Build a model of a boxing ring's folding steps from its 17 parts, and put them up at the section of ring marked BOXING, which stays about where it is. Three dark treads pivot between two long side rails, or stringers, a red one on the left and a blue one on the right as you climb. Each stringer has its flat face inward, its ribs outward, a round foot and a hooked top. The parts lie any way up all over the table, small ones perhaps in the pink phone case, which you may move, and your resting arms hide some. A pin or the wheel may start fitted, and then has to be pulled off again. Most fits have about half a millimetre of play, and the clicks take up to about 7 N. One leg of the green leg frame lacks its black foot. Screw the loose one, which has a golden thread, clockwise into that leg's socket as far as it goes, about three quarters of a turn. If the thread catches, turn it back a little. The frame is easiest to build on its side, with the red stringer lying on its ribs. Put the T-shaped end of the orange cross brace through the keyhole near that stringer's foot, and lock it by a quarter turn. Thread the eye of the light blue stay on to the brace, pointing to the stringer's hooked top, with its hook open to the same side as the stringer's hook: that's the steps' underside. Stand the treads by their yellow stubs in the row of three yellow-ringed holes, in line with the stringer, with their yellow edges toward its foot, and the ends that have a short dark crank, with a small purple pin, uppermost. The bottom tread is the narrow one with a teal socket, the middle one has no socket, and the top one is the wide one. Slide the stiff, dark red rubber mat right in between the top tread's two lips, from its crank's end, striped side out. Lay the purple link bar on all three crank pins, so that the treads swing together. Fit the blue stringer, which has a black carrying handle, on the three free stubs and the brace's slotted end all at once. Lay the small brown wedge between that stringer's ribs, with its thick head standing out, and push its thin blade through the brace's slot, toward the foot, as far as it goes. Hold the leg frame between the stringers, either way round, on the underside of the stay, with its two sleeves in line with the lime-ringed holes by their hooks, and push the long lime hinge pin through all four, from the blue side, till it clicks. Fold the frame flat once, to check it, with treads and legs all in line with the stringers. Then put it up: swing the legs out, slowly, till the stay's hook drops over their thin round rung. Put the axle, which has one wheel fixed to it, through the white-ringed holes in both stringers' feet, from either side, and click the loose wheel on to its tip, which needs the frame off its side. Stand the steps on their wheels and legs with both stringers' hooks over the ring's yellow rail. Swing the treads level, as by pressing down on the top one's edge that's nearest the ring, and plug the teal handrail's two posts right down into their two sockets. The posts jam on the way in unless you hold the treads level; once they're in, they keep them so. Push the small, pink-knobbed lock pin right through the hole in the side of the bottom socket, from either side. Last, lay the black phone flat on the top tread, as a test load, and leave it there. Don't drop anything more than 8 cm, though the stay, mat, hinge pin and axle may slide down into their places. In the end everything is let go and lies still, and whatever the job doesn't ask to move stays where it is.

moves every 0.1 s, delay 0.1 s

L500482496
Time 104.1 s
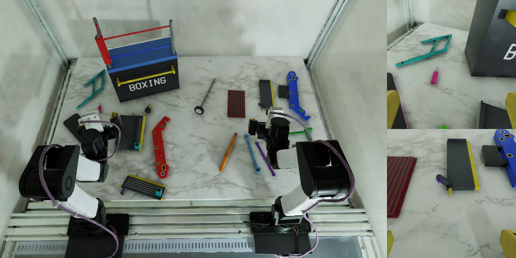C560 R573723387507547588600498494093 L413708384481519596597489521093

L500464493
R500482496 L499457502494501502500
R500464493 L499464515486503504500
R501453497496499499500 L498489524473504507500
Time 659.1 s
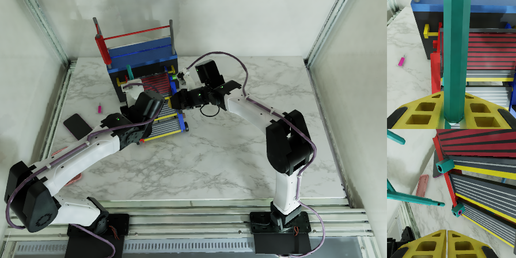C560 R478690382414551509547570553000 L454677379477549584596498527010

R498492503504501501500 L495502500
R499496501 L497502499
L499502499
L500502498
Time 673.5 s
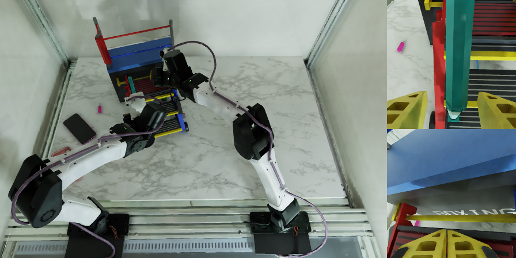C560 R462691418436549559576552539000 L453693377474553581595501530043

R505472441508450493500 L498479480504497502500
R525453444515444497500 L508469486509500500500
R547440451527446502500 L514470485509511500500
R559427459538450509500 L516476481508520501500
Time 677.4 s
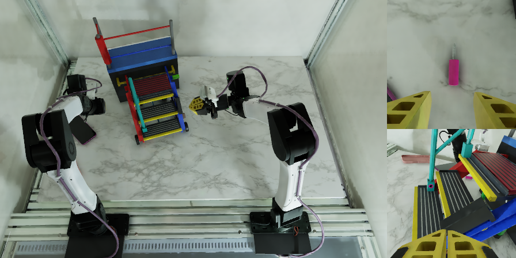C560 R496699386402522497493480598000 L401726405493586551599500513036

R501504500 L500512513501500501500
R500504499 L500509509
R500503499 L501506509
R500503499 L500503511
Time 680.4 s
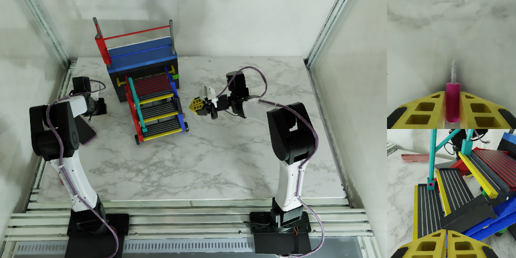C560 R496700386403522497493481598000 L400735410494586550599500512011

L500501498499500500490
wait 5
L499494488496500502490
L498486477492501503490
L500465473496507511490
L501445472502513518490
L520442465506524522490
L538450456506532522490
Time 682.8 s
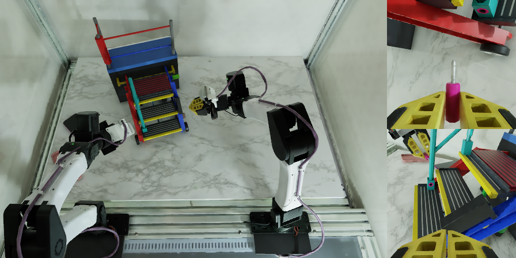C560 R496700386403522497493481598000 L433710367522572566541555427011

L511509520512514504490
L510512518508507502490
L518508511506507500490
L526507505505510499490
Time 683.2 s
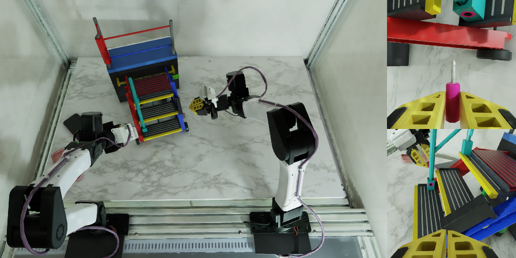C560 R496700386403522497493481598000 L435716370526572565529558424011

L521503503505508499490
L511499504506504499490
L504495506507502499490
L503494506507502499490
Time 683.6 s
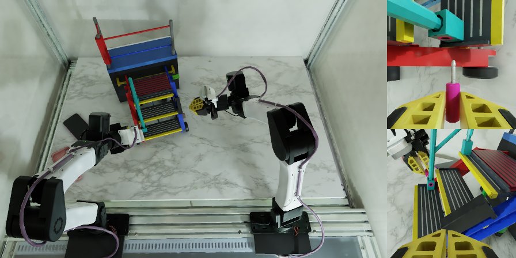C560 R496700386403522497493481598000 L441719370530573561524556421011

L503494506507502499490
L503494506507501499490
L503494506507501499490
L502493505506501499490
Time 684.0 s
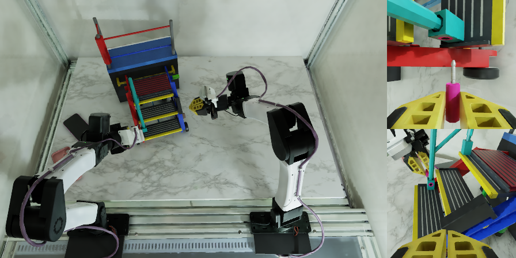C560 R496700386403522497493481598000 L441719370531572562524558422011

L502493505505501499490
L501493504504501499490
L501495502
L501497500
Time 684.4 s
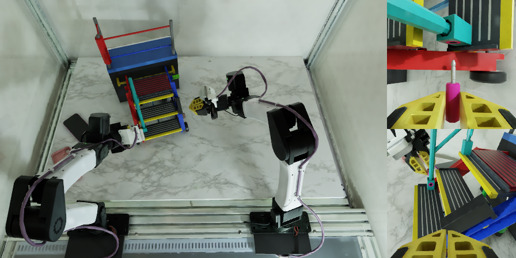C560 R496700386403522497493481598000 L441718371531569565524561424011

L501498499
hold
hold
hold
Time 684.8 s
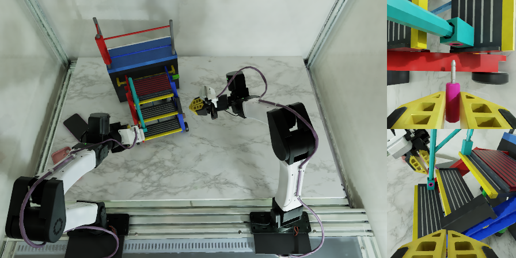C560 R496700386403522497493481598000 L441718371532568566523562425011

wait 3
L500501500
L501500501499498500490
L504500501
L505500501499500500490
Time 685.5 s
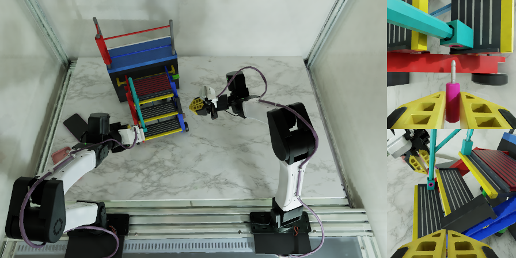C560 R496700386403522497493481598000 L442717371532568566523562425011

L503500501
L500500502
L499500502
L499500502
L499500502
L499500502
L499500502
L499500502
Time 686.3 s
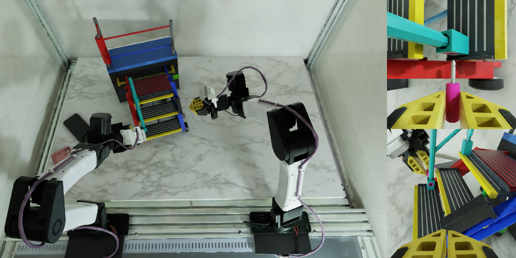C560 R496700386403522497493481598000 L443717371534568565522561424011

L498500502
L498500503
L498500502
L499500502
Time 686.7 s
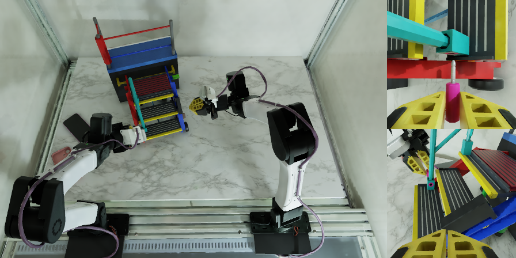C560 R496700386403522497493481598000 L443718371533568565523561424011

L499499502
L500499502
hold
hold
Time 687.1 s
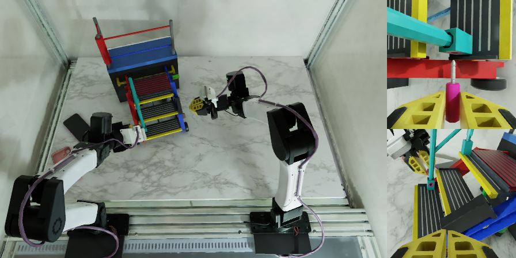C560 R496700386403522497493481598000 L443717372532568565523561425011

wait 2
L501500500500499500490
L501500501
L503499502
L503499503
L504499503
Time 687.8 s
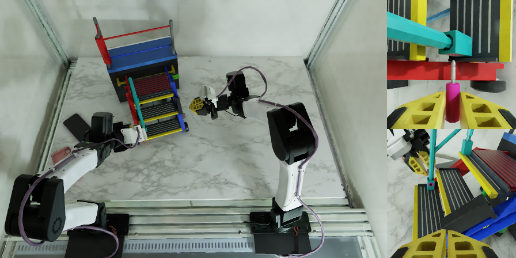C560 R496700386403522497493481598000 L444718372532569565523561424011

L504499502
L504499502
L504498503
L505498503
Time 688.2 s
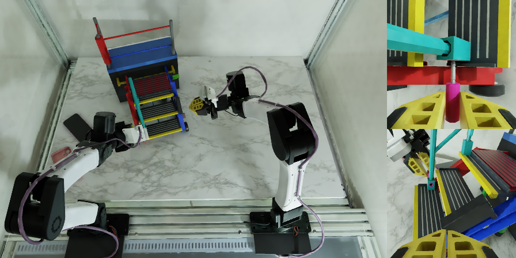C560 R496700386403522497493481598000 L445718372531569565524561424011

L507499502
L507499502
L506499502
L506499502
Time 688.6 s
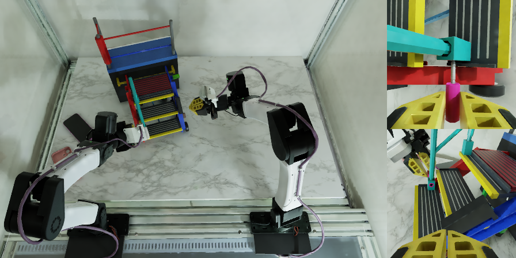C560 R496700386403522497493481598000 L445718372530570565524561424011

L506499502
L506499502
L506499502
L506499502
L505499502
L504499501
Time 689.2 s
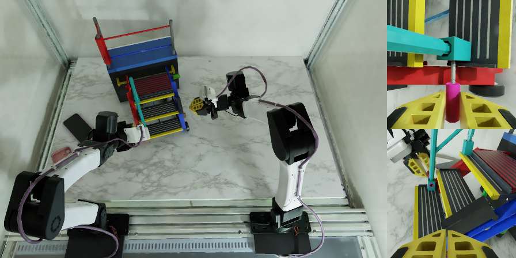C560 R496700386403522497493481598000 L445718372530570565524561424011

L504499501
L503499501
L503499501
L502499501
L502499501
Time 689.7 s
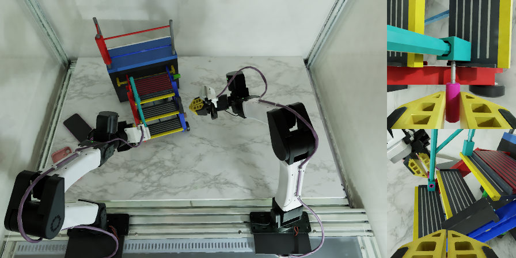C560 R496700386403522497493481598000 L446718372530569565524561424011

L502499501
L502499500
L502499501
hold
L502499500
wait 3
L501499500
L501498500
L501498500
L501497501
L502497500
L503497500
L503497500
L503497500
L502498500
L501498500
hold
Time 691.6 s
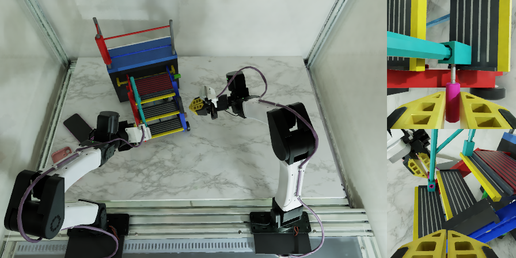C560 R496700386403522497493481598000 L447717373532568566524561425011

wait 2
L500499500
L500499501
L502499502
L503499502
L505499502
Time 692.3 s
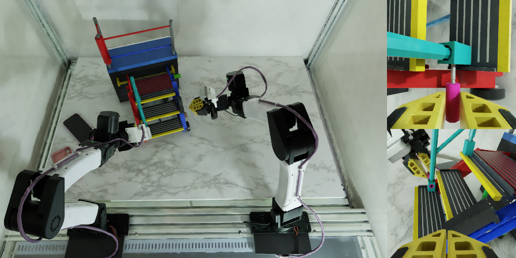C560 R496700386403522497493481598000 L447717373532568566524561425011

L506499502
L504499503
L502499502
L501499502
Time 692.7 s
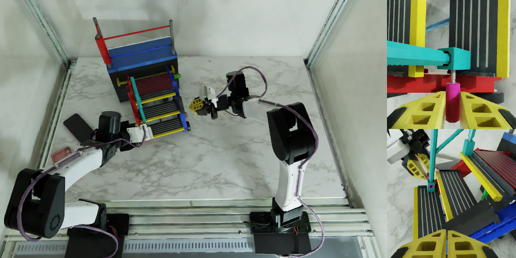C560 R496700386403522497493481598000 L449717373532568566525561425011

L501499502
L501499502
L500499502
L500499502
hold
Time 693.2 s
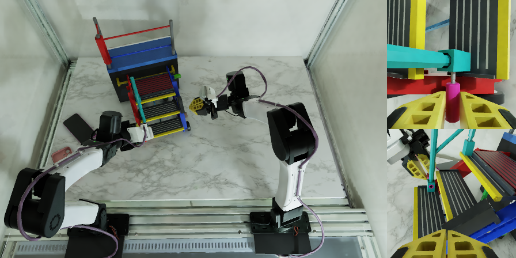C560 R496700386403522497493481598000 L449717373532568566524561425011

L499499501
L498499501
L497499500
L498499500
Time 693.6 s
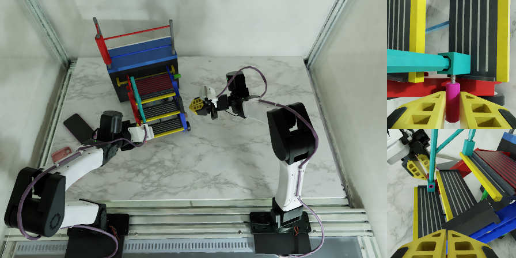C560 R496700386403522497493481598000 L449717373532568565524561424011

L498499500
L497505495496500502535
L496511489493501502535
L490509483491497502525
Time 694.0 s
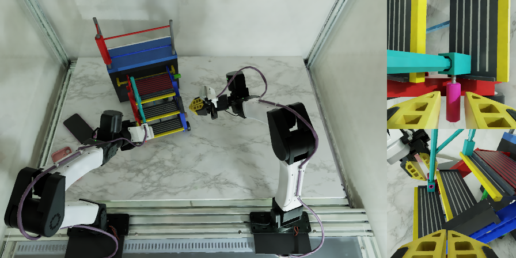C560 R496700386403522497493481598000 L450717373532569565524561424032

L484509477490494501500
L471487488498476494531
L459467502508458488531
L463464501514451480516
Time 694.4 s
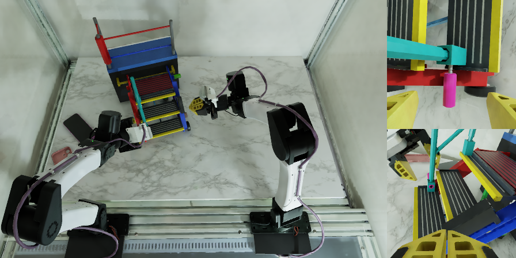C560 R496700386403522497493481598000 L447713371529569567532559426067

L471472495518451474500
L481486489519455469500
L484493489521457465500
L481494492522458462500
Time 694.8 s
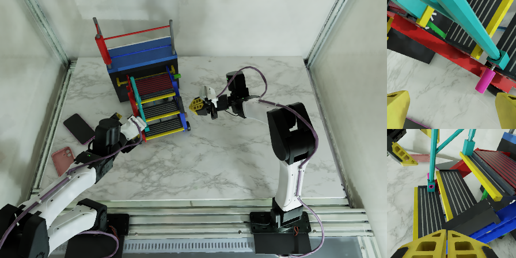C560 R496700386403522497493481598000 L443703370514553583565558452075

L480493493524459459500
L480491492526461456500
L480492491526462454500
L484501489522466456500
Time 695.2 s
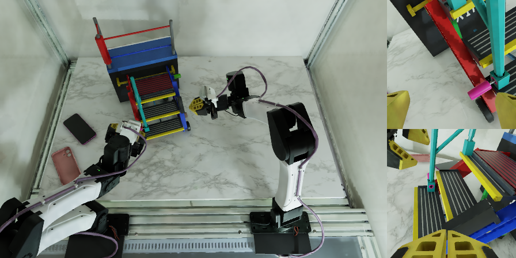C560 R496700386403522497493481598000 L443703367498534594594532491075

L487507488519469459500
L500516491512477470500
L510524494506484480500
L516523498502490490500
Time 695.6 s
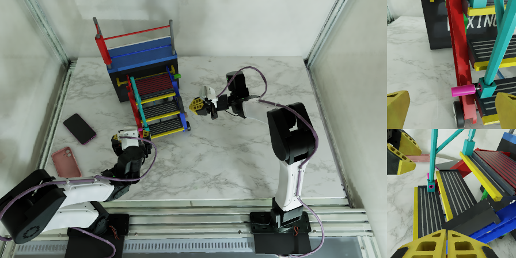C560 R496700386403522497493481598000 L446706365488525596599503512075

L520515504501494496500
L511502506503495496500
L499499503503495498500
L489499499502494499500
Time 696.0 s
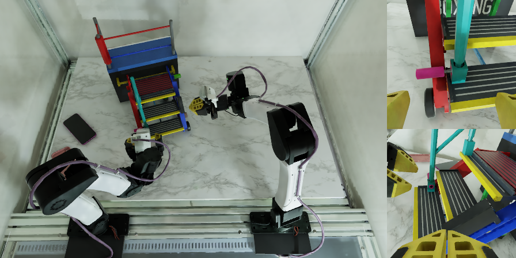C560 R496700386403522497493481598000 L456714366488528595599498513075

L488500498502494500500
L488501497501495501500
L488501497501495501500
L489502498501496501500
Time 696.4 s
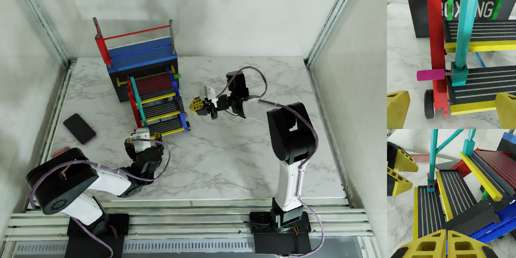C560 R496700386403522497493481598000 L456713366487527595599496515075

L491502498501497501500
L493503497
L495505497
L496506497
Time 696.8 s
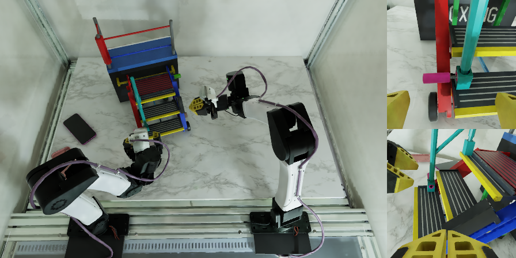C560 R496700386403522497493481598000 L454712366484525595598495518075

L499504498
L499503499
hold
hold
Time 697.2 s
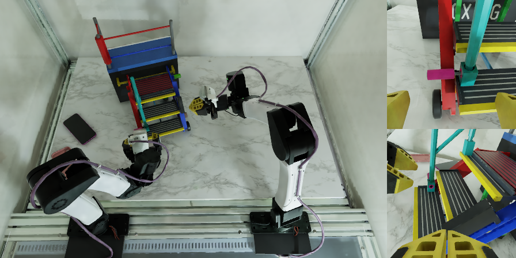C560 R496700386403522497493481598000 L453713365483525595598496518075

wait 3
L504498507501502499500
L506495514502503498500
L507495514502504498500
L507496515502504498500
L507497515501503498500
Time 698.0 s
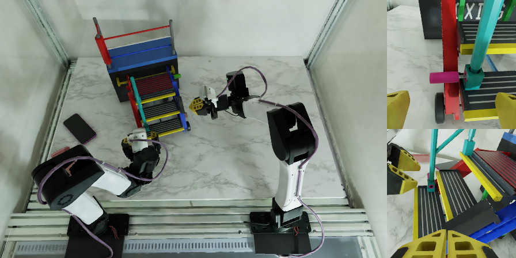C560 R496700386403522497493481598000 L452714367482525595598497519075

L507498514501503499500
L508496515501503498500
L510494516502503497500
L510493515502503497500
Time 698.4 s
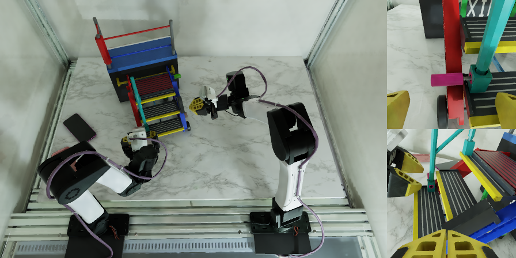C560 R496700386403522497493481598000 L450716369481526595598499520075

L508495514501503498500
L507496513501502498500
L505497513501501498500
L507496511
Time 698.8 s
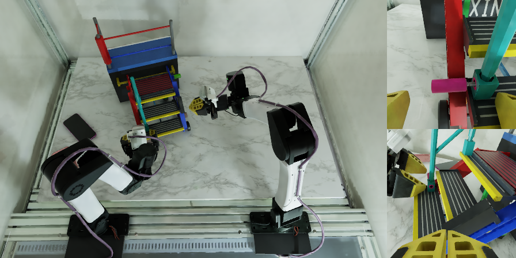C560 R496700386403522497493481598000 L449717371480526594598500521075

L509494510501502497500
L509492509502502497500
L509492509502502497500
L509492509502502497500
L509492509502502497500
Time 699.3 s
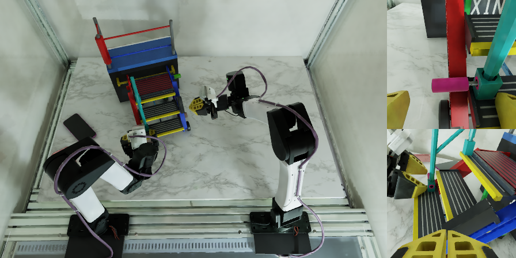C560 R496700386403522497493481598000 L449718372480526594598500521075

L508494508501502498500
L505498504
L502500501
hold
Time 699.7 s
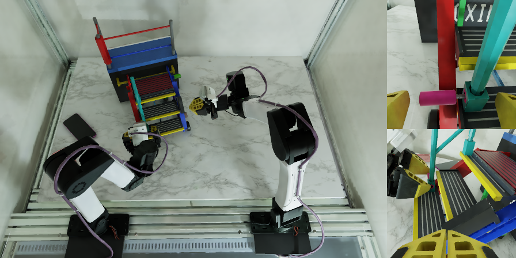C560 R496700386403522497493481598000 L451716374481525595598497520075

hold
hold
hold
L499501499500500500495
L499501499500500500495
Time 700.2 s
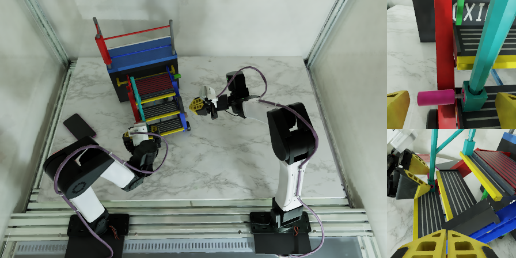C560 R496700386403522497493481598000 L452716374482525595598497519075

L499500499500500500492
L499501499500500500492
L499501499500500500492
L499500499500500500492
